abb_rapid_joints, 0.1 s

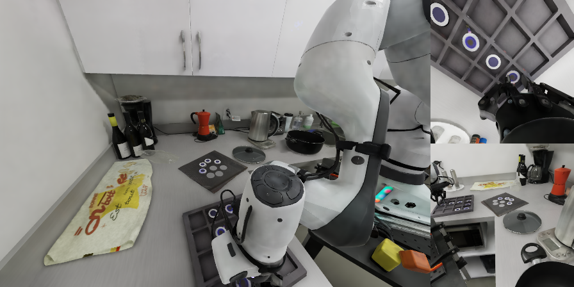R joints 32 45 23 -115 -38 153 -15, 303 486 27, -1 -1 -100, -99 -14 1, 37. Camera 299 654 498, 49 -74 -46, -83 -56 2
MoveAbsJ [31.8,45.4,23.2,-115.1,-37.8,152.7,-14.5], vmax, fine, tool0;
g_MoveTo 36.7;

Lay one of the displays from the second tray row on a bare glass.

MoveAbsJ [31.9,45.1,23.1,-114.9,-38.3,153.2,-14.8], vmax, fine, tool0;
g_MoveTo 36.0;
